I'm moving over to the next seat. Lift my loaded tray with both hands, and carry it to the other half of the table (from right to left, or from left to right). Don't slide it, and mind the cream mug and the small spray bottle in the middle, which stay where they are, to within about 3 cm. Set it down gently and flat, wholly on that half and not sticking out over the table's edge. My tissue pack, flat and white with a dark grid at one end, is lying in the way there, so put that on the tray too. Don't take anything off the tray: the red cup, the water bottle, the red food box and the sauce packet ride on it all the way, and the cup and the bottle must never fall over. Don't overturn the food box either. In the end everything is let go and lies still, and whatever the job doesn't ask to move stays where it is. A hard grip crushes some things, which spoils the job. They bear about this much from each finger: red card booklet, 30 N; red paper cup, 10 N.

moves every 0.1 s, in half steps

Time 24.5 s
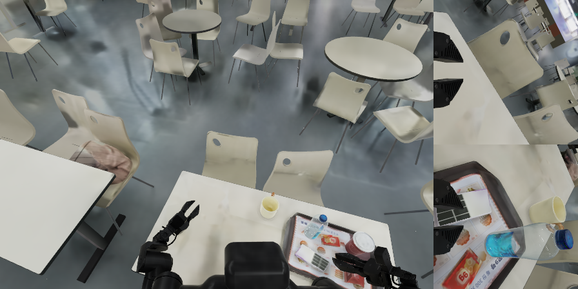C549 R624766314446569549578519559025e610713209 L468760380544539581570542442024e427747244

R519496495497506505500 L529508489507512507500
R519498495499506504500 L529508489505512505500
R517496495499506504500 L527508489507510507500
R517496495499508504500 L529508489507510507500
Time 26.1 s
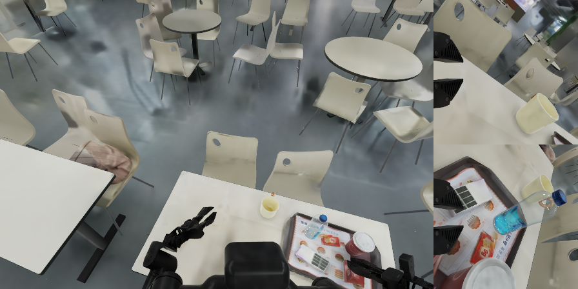C549 R638764309447563556584534542025e612712210 L491763372561533572539566436024e420744248

R517498495499506504500 L529504491509512507500
R518498497499506504500 L529506491507512507500
R518498497499508506500 L527504493507512507500
R520498497499508506500 L527504493507512507500
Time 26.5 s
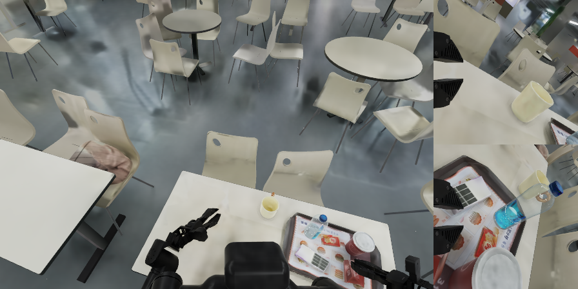C549 R641764308447562558585537537025e613712210 L496764371565533568531571437024e419744250

R518498497499506504500 L527504491507510507500
R518498497499506504500 L529504491509510507500
R518498497499508506500 L531504491509512507500
R519500495499508506500 L529506491508512509500
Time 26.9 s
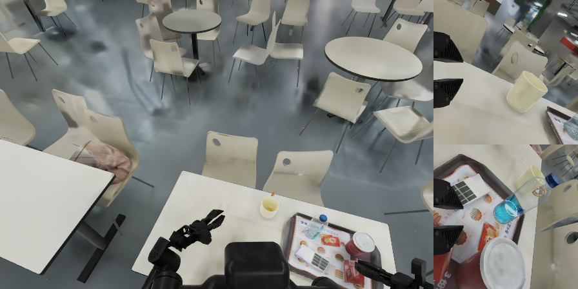C549 R645764307448561560585541532025e614712211 L502765369569532565521577439024e418744253

R519498495499508504500 L527504493508512509500
R518498497497506505500 L529504491507512507500
R518498497497506505500 L529504491507512507500
R518500497499508506500 L529506491507512507500
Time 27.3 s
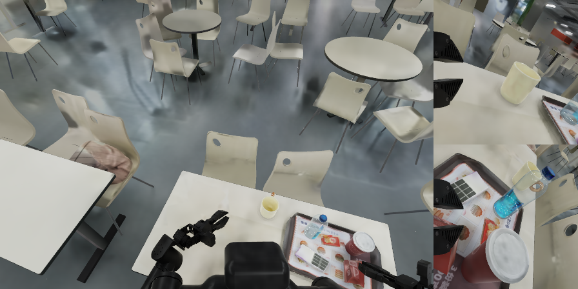C549 R648764306449560562585545527025e615711212 L508766367572532561512581442024e417745257

R518500497499508506500 L527506491508512509500
R518500497499508506500 L527506491508512509500
R518498497499506504500 L529504491509514507500
R518500497499506504500 L529506491509512507500
